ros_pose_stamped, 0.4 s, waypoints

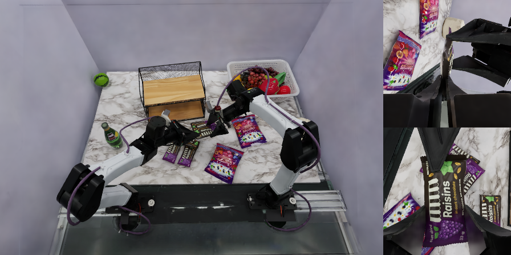R 268 -41 172, -24 83 -50, 96 28 0, 51. L 244 21 177, 50 -79 -34, 20 -28 94, 5. Camera -180 47 954, 51 -1 -86, -2 -100 0
right_pose: {position: {x: 0.2679, y: -0.0414, z: 0.1718}, orientation: {x: -0.518, y: -0.695, z: -0.300, w: 0.399}}
right_gripper: {position: 0.0507}
left_pose: {position: {x: 0.2436, y: 0.0214, z: 0.1766}, orientation: {x: 0.785, y: 0.236, z: 0.156, w: 0.551}}
left_gripper: {position: 0.0051}

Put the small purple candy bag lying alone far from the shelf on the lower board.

right_pose: {position: {x: 0.2735, y: -0.0620, z: 0.1776}, orientation: {x: -0.519, y: -0.695, z: -0.295, w: 0.401}}
right_gripper: {position: 0.0796}
left_pose: {position: {x: 0.2382, y: 0.0427, z: 0.1835}, orientation: {x: 0.781, y: 0.238, z: 0.158, w: 0.555}}
left_gripper: {position: 0.0000}
